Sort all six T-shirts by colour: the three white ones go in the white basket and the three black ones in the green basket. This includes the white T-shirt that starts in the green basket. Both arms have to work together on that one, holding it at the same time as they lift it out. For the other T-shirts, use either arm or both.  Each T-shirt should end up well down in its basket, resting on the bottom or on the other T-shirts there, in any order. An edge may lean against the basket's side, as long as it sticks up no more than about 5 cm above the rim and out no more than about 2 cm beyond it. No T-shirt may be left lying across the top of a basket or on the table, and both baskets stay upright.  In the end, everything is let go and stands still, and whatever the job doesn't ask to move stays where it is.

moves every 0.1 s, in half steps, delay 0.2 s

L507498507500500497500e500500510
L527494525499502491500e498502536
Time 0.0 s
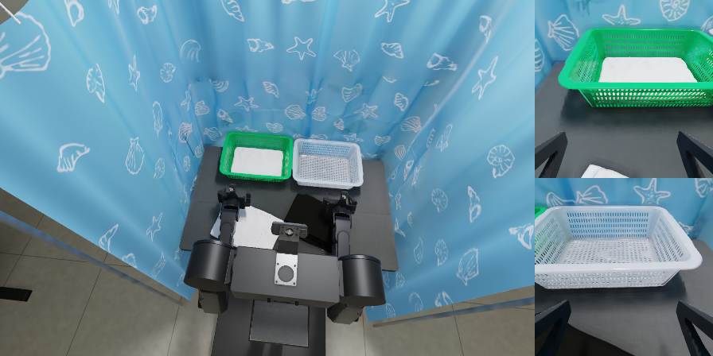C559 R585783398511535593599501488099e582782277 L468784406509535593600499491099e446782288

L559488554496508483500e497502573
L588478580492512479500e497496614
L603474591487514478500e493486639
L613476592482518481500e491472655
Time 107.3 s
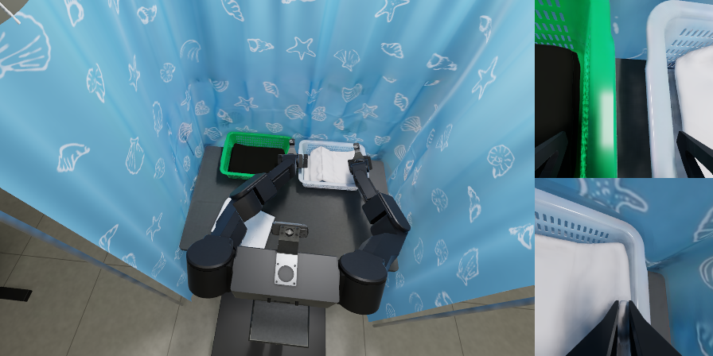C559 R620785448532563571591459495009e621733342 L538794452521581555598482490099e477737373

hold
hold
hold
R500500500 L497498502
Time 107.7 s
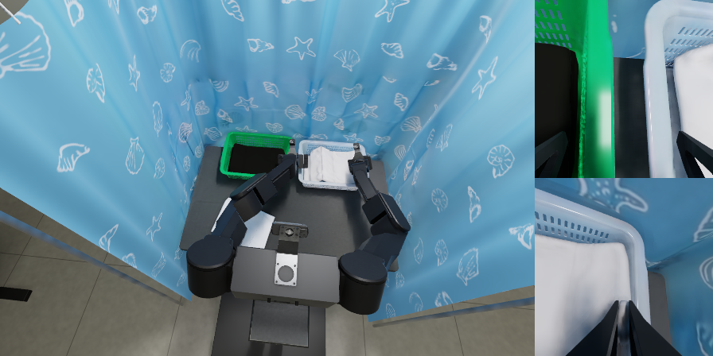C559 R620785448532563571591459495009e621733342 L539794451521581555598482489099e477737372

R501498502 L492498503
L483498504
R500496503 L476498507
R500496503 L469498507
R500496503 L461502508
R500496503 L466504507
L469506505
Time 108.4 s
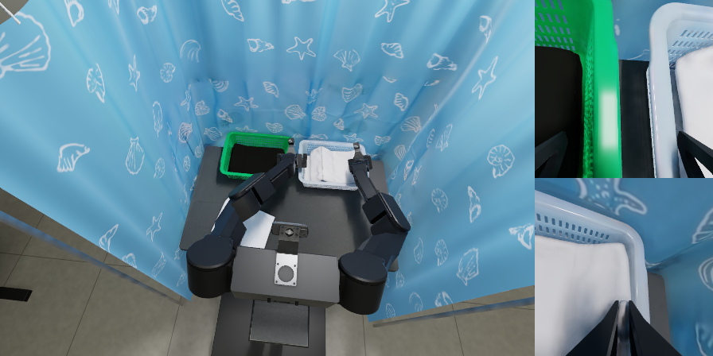C559 R620784449532562571591459495009e621733342 L537793452522581555598481489099e475737373

L469506505
L469506505
L472506505
L475508506
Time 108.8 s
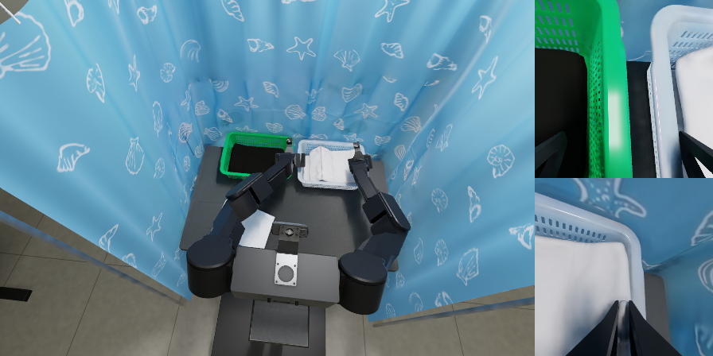C559 R620784449532562571591459495009e621733342 L535793452523580555597481488099e473737373

L475508506
L476508504
L478506503
L484508501
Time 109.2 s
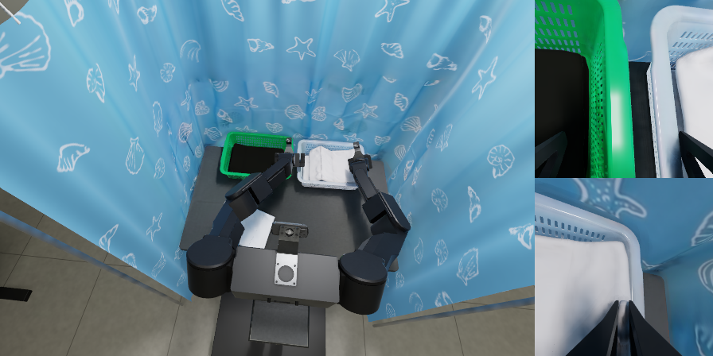C559 R620784449532562571591459495009e621733342 L534792453523580555597481488099e472737373

L488508501
L494508499
R503502498 L494508499
R502502499 L494508499
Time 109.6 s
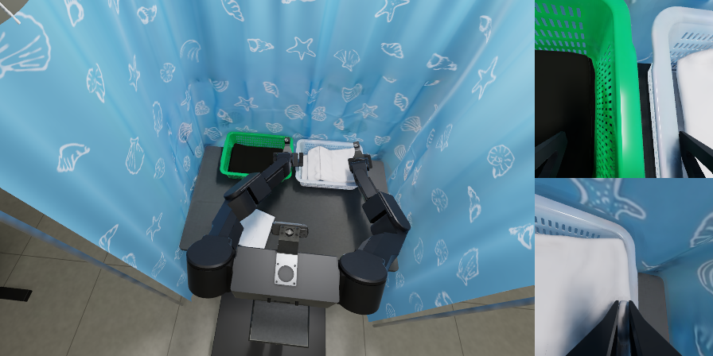C559 R620783449532562572591459495009e621733342 L533792453522580555597481488100e471737373

L494506499
L494506499
L494506499
L494506499
L494506499
L494506499
R496506498 L490506500
R492510499 L487506499
R487516499 L483506500
R484522499 L486502500
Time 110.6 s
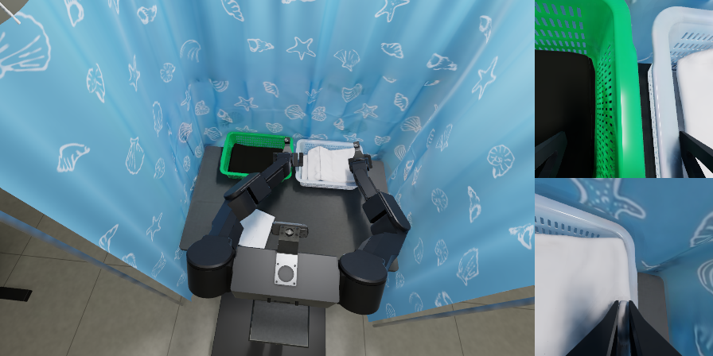C559 R620784449532562571591459494009e620733343 L532793453522580555597481488100e471738373

R489518495498500501514 L502486499
R495512493497500500513 L517470496
R472480488499502513520 L519430492506502501500
R441452482501502526511 L518390495514504502500
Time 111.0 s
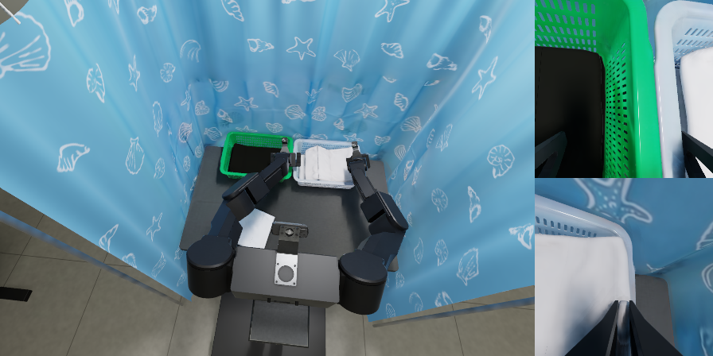C559 R618784450532561572591460494014e619733343 L529794453520582554598482491100e469738373

R406440471509498533513 L494370509527506503489
R389452453507494531508 L471368518534506503489
R379494428504488524510 L442390526536506502478
R382512419505486518506 L431412527537506501485
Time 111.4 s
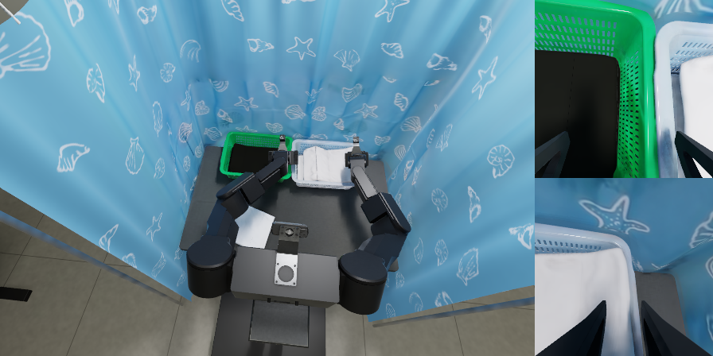C559 R610774447526565571596475488034e621734341 L522783451513580558599488494092e462737373

R386524411503486515509 L424432524536504502476
R392520412504488512507e489562449 L423448515532504500485
R390516413504488512509e482562454 L434452514529506499479
R385522412504490517506 L443446516529506499489
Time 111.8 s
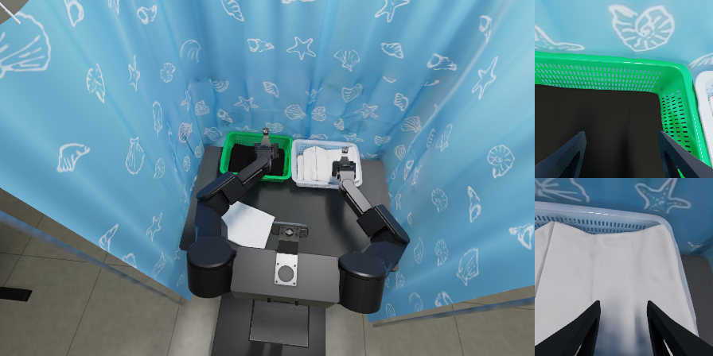C559 R591776433516565574599486491045e622743333 L501773458508566574600494495060e444737371

R372522414504488517508 L474450511522506500490
R373522413501488516506 L499458506515506497500
R375528409500488514506 L528464502511508495500
R380528408502490513500 L538466498507508495500
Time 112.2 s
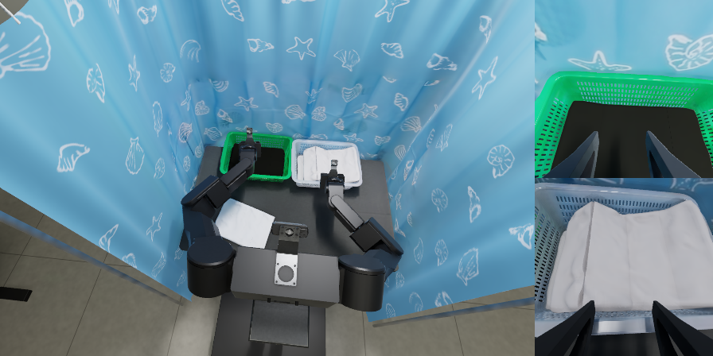C559 R575779419510564576599494492054e618753325 L484769461505556583600498496041e432738366

R380532406500494514505 L536468499505508497500
R380534406499494516500 L537466501507508495500
R380534408499496516500 L536466502508508497500
R385534409500498514500e420564451 L536468502508508497500
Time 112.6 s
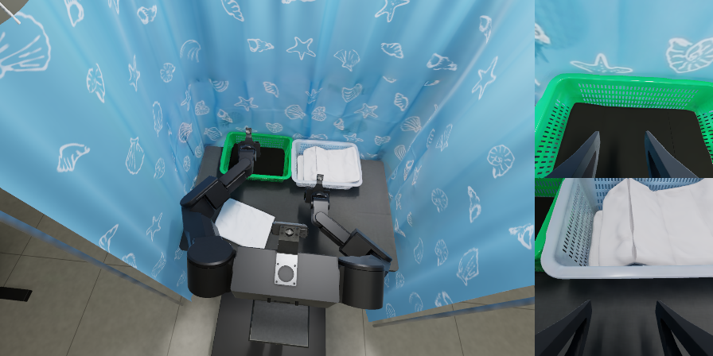C559 R557784404506563578600501492060e609762320 L483769461505555583600497496040e431738366

R383538409498498514500e412562444 L530472501505506497500
R387542405496502515500 L521480502
R391542410498502514500 L517482503
R396542411498504511500 L514488502
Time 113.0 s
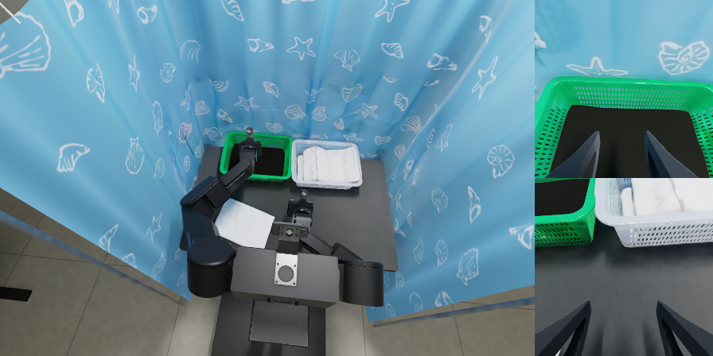C559 R538790390503562579599508489061e594773313 L485767460507554584600497494040e431738366

R398550410494506509500 L510496500
R398552410494504509500 L503498500
R408544421496504508500e408524413
R420542424493504507500e418516414
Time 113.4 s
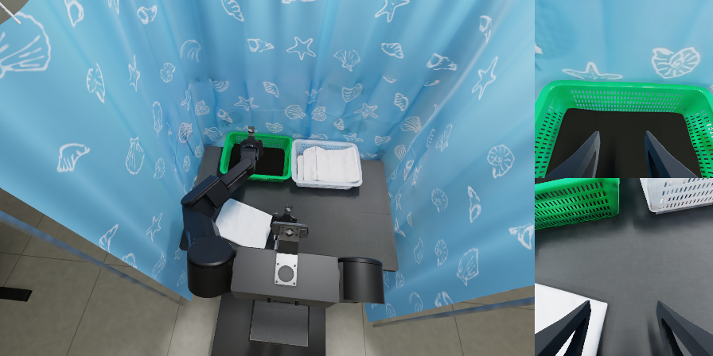C559 R519796376503560580597516484061e577781302 L487766460508553584600496493040e432738366

R444532441495504506500
R466522462496502505500
R485514479
R490510482494500502500
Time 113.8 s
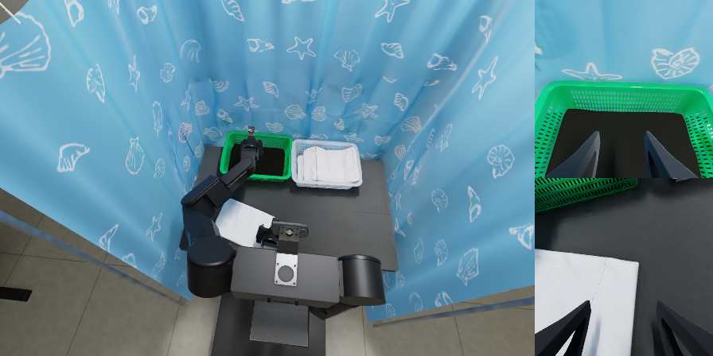C559 R506801365503560580596519482061e563783290 L487765461508553584600496493040e432737366

R491504487
R492500489
R493500490
R491500491
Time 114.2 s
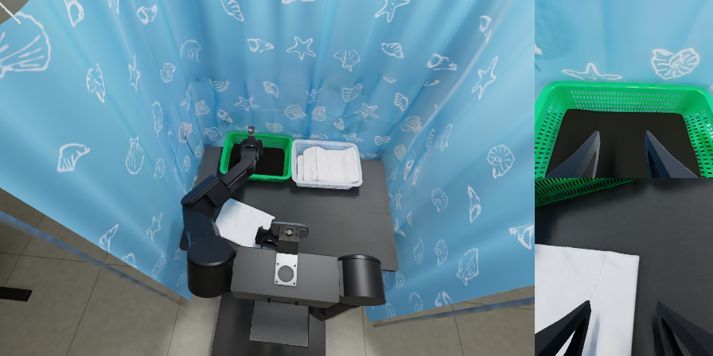C559 R506803364503562579596519481061e562784289 L487765461508553584600496493040e432737366

R493500490
R494500492
R499500496
hold
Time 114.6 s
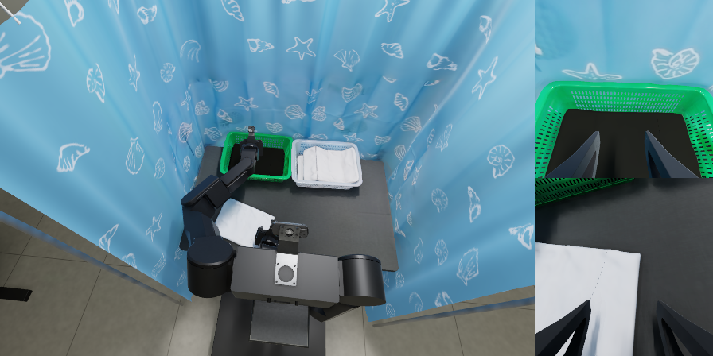C559 R505803363503562578596519481061e561784289 L487765461508553584600496493040e432737366

hold
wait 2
R498506501
R497512500
R496514498
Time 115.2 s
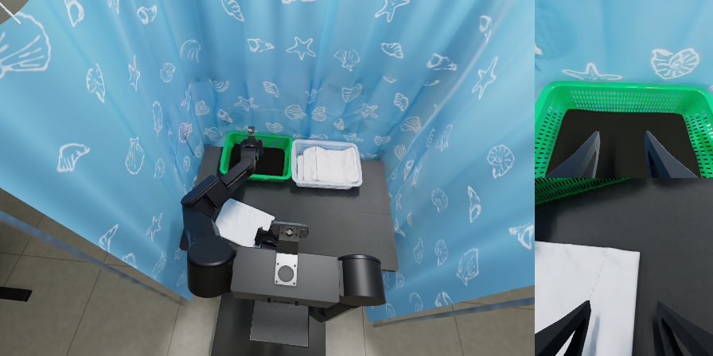C559 R505803363503562579596519481061e561784288 L487765461508553584600496493040e432737366

R500518500
R501522502
R500520500
R500522497
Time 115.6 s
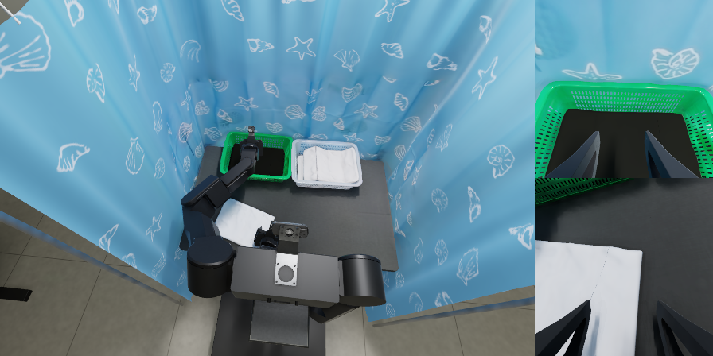C559 R504804363502561579596520482061e561784287 L487765461508553584600496493040e432737366

R500522500
R502520499
R502520499
R500520500
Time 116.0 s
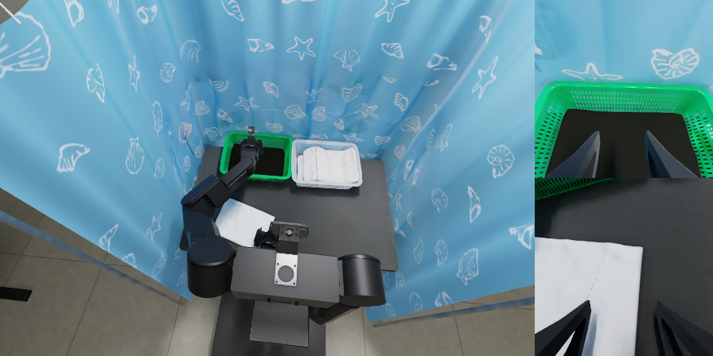C559 R504807363502561579596520482061e561784286 L487765461508553584600496493040e432737366

R502520499
R502522499e504500509
R502522499e505500511
R503516505
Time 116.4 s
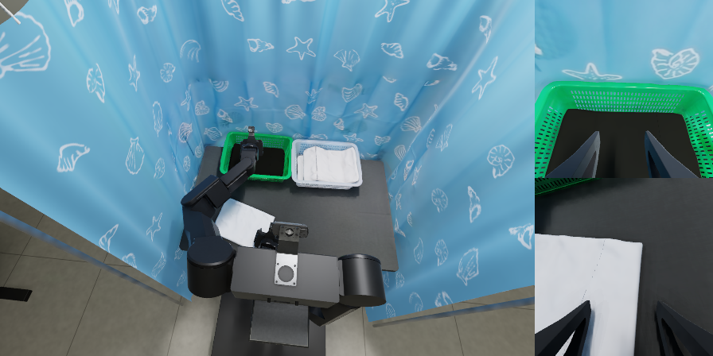C559 R504810363502562579596521481061e560784285 L487765461508553584600496493040e432737366

R502516506
R505518507
R505522504
R500500500500500500500
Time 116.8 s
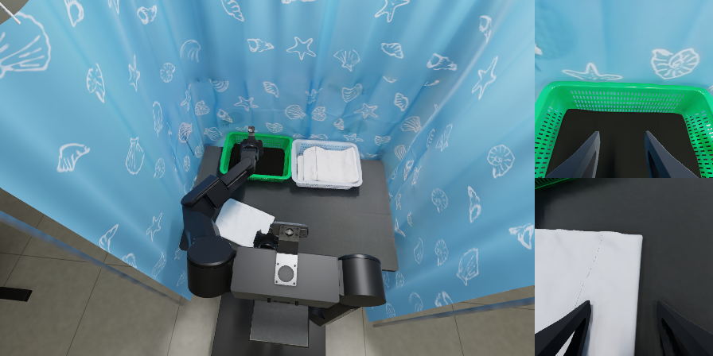C559 R503812362502561579596521481061e560784285 L487765461508553584600496493040e432737366

R500500500
hold
hold
R501506502500500500460
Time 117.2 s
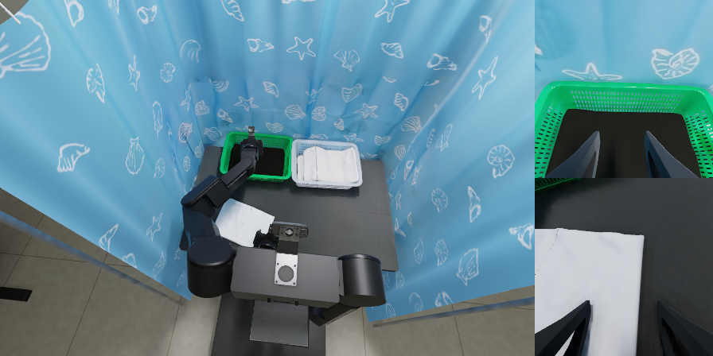C559 R503812363502561579596521481061e560784285 L487765461508553584600496493040e432737366

R501512502500500500460
R503518498499500498460
R504520495496500498472
R500520493494498499487
